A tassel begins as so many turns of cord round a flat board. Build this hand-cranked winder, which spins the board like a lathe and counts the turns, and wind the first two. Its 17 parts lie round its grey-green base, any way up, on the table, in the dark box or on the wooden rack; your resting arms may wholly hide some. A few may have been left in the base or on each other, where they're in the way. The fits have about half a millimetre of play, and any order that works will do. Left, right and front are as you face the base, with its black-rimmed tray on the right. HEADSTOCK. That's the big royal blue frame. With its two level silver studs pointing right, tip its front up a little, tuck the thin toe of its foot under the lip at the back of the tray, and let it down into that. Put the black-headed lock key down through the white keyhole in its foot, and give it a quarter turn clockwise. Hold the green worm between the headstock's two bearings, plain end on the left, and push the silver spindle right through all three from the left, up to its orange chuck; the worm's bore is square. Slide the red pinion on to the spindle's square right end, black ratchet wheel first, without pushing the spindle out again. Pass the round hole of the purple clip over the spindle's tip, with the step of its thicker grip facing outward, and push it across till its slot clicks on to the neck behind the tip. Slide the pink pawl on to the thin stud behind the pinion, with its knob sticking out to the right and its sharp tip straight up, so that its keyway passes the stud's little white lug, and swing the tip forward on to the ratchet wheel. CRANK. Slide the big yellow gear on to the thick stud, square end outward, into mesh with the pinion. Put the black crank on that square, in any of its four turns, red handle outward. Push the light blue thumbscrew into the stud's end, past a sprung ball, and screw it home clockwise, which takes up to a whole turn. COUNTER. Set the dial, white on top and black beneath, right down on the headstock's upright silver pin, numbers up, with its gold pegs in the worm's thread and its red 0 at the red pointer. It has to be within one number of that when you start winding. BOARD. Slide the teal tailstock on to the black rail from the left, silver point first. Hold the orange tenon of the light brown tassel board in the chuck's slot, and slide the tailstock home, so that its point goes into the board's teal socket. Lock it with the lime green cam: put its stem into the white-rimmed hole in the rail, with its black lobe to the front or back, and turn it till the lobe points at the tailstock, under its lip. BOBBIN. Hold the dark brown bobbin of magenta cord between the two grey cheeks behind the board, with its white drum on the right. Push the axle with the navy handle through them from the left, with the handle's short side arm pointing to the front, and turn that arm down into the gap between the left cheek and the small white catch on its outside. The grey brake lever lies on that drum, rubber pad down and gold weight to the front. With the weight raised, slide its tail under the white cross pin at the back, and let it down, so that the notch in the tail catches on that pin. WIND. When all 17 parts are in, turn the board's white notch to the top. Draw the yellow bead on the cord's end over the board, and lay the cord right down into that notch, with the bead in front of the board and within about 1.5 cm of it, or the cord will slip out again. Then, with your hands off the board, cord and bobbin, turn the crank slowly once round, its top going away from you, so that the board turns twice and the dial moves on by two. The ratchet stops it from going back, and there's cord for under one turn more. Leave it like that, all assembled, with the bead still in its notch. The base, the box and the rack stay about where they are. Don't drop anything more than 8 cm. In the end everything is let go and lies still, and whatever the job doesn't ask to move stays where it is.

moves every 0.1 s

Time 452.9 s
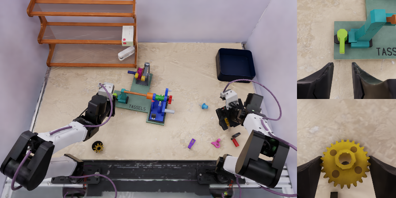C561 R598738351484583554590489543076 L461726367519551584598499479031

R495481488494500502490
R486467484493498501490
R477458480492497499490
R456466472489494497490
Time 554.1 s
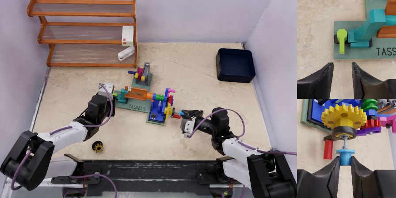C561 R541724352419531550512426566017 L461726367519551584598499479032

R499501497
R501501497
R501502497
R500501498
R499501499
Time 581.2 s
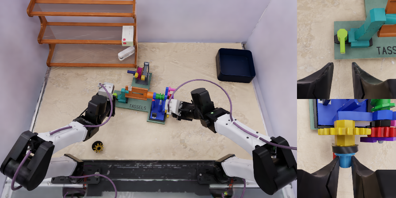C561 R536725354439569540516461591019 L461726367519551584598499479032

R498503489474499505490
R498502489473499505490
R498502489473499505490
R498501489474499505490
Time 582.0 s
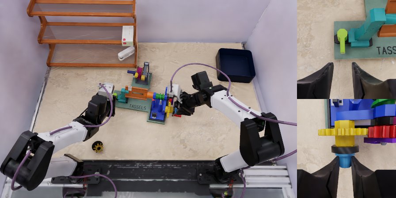C561 R536725354434575509518503598018 L461726367519551584598499479032

R498498489474499506490
R498498489474500506490
R498497489473500507490
R498496489473501507490
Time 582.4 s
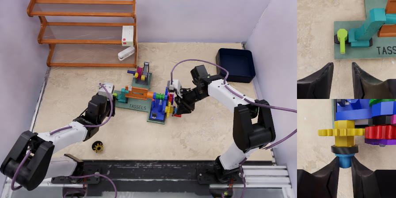C561 R536725354433574494517523596018 L461726367519551584598499479032

R498495490473501507490
R498497495476501507490
R498498501479501507490
R498498501484502506490
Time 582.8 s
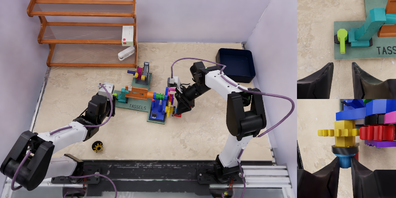C561 R536725353431569480516542589017 L461726367519551584598499479032

R498498501490502506490
R498498501494503505490
R498498502496503505490
R498498502495503505490
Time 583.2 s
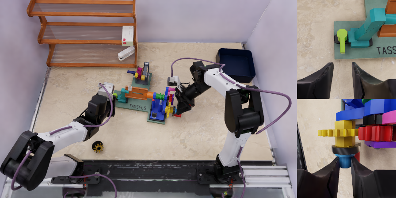C561 R536725353431568477516545588017 L461726367519551584598499479032

R498498502495503505490
R498498502496503504490
R498498502497502503490
R498498502
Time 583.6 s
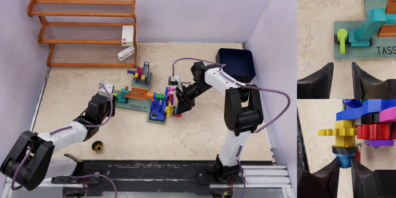C561 R536725353428566476516549586017 L461726367519551584598499479032

R498498502
R498498502
R498498502
R498498502
R497496500497502505490
R496494499493502510490
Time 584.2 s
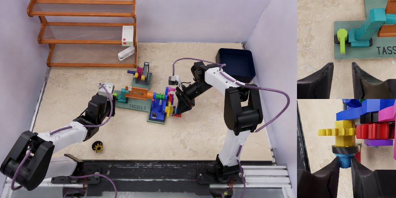C561 R536725353427564475516551585018 L461726367519551584598499479032

R496494498489503512490
R497494497487503512490
R497494497486503510490
R497494497486502509490
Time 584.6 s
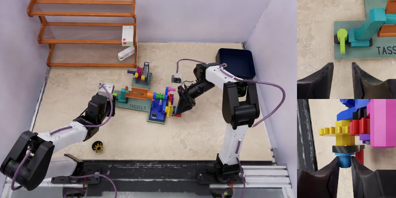C561 R536724353421554470515563576018 L461726367519551584598499479032

R497494497486502508490
R498493497485502508490
R498493496485502507490
R498493496485502507490
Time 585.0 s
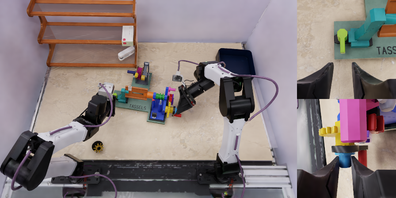C561 R536724353418545465513575565019 L461726367519551584598499479032

R498495498487501506490
R498497501489501505490
R498498502492501505490
R498498502496501504490
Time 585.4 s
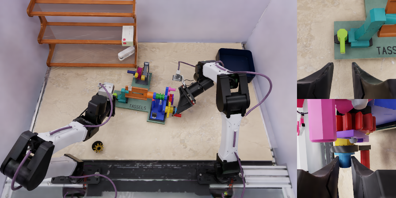C561 R536724353417539460513583554019 L461726367519551584598499479032

R498498502500500504490
R498498502503500504490
R498498502503500504490
R498498502503500504490
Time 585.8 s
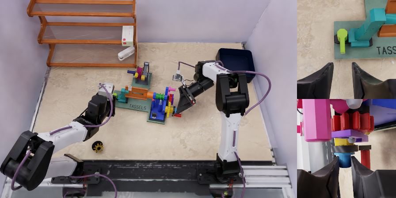C561 R536724353417538459512584553018 L461726367519551584598499479032

R498498502503500504490
R498498502503500504490
R498498502503500503490
R498498502503500503490
R498498502503500502490
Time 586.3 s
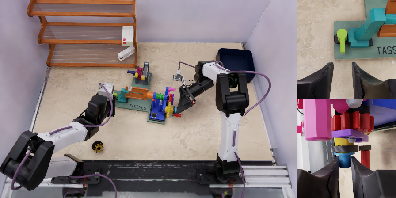C561 R536724353416537460512584553018 L461726367519551584598499479032

R498498502503500502490
R498498502503500502490
R498498502503500502490
R499499501502500501490
R499499500500499500490
R499499500500499500514
R499499501501499500510
R499499500501500500510
R501500494
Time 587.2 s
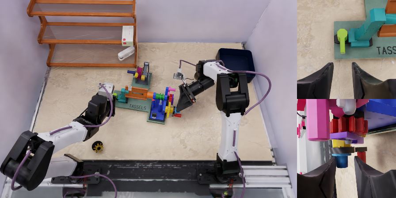C561 R536724356415537462511583555029 L461726367519551584598499479032

R500500492498498498500
R500500492498498498500
R508500490498497498500
R514500488498496498500
R516500487498496498500
R519500487497497497500
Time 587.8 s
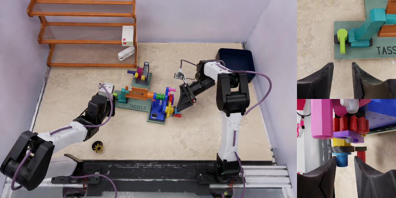C561 R537724356414536463509582557029 L461726367519551584598499479032

R521500486496497496500
R522501486496497496500
R522501485496496495500
R522502484496496495500
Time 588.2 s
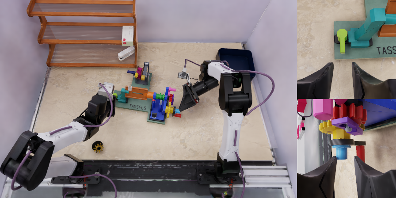C561 R540723356413535465510582557029 L461726367519551584598499479032

R521503483495495494500
R521502483495495494500
R517500482494494494500
R513499481493494494500
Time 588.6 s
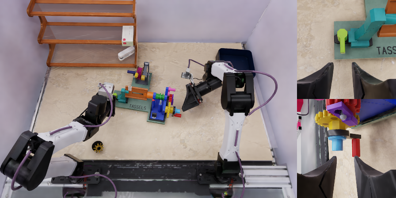C561 R543724357413536467510580560029 L461726367519551584598499479032

R510499480492494494500
R509498480491494494500
R509498480491495495500
R509497480491495495500
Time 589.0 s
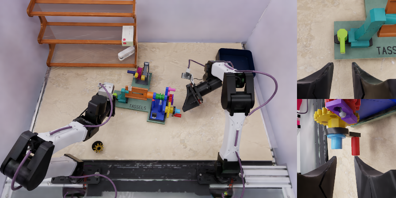C561 R544725356413537466510580560029 L461726367519551584598499479032

R508497481491495495500
R506496485492496496500
R504495489494498497500
R502494491494499499500
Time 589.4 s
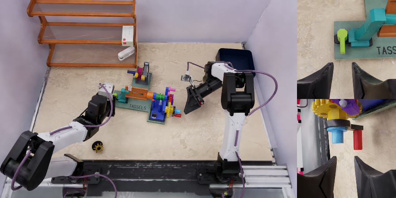C561 R545726354416539462511581558029 L461726367519551584598499479032

R501493493494500500500
R500492494495500500500
R499492495495501500500
R499492495495501500500
R499492495495501500500
R499492495495501500500
R499492495495501500500
R499492495495501500500
R499492495495501500500
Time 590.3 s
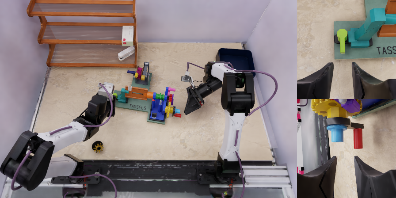C561 R546726353417539461511581558029 L461726367519551584598499479032

R499492495495501500500
R499492495495500500500 L490512471479491496508
R499492495496500501500 L480524442457482492508
R499492495496500501500 L478518429447478487514
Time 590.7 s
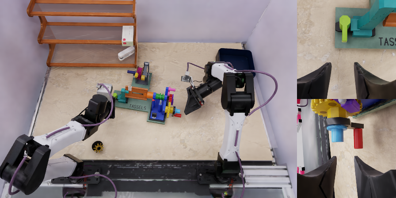C561 R546726353417539461512581557029 L459728361516563576599492486040

R499492495496500501500 L481509426445477485509
R499492495496500501500 L481507425444477484514
R499492495496500501500 L484506424444478484508
R499492495496500501500 L485503426445478483514
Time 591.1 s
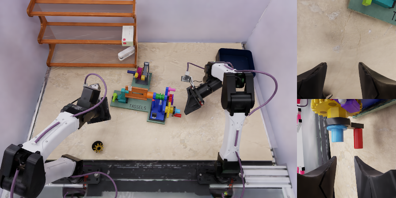C561 R546726353417539461512581557029 L453727347514588545596477515055

R499492495496500501500 L486501427446478483509
R500492495496500501500 L486499429446477484514
R500492495495500500500 L488495431447477484508
R500492494495500500500 L487495439451477484514
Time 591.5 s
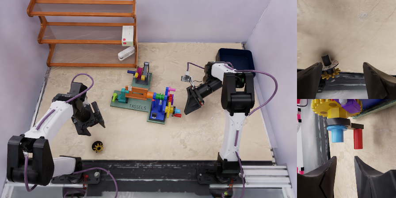C561 R546726353416539461511581558029 L446728333520598506586480547070

R500492494495500500500 L487496446454477484509
R500492494495500500500 L493494459467485487507
R500492494495500500500 L501491472479493491500
R500492494495500500500 L507488482489500493500
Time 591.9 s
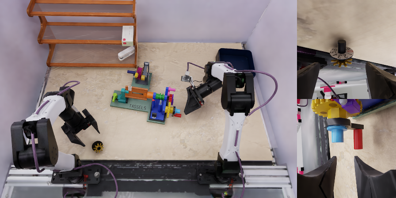C561 R546726354416539461511581558029 L441730324529594484573489567078

R500492494495500500500 L508489487493501495500
R500492494495500500500 L507490488494501495500
R500492494494500500500 L506491488494501496500
R500493494494500500500 L505492489494501496500
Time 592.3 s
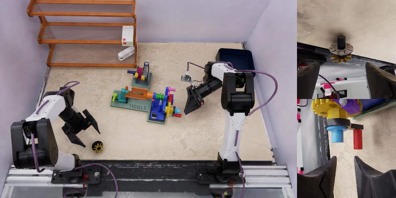C561 R545726354416539462511581558029 L442729323531593482573489567078

R500493493494500500500 L504494491495501497500
R500493492494500500500 L502496494497501498500
R500493492493500499500 L501499496
R500493492493500499500
